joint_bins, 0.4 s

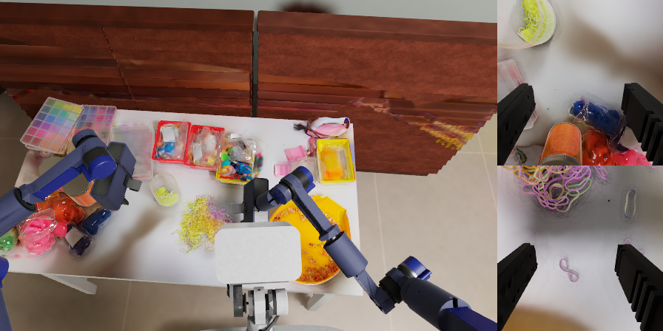R joints -16 96 55 -80 21 86 -51, 491 15 49, 17 33 -93, 99 -4 17, 44. L joints -32 59 -17 -91 -80 98 46, 510 330 202, -1 -4 -100, -98 22 0, 49. Camera 79 13 1216, 44 -1 -90, -4 -100 0

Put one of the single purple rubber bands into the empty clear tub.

171 143 97 193 143 142 102 138 128 128 128 128 128 128 128 155
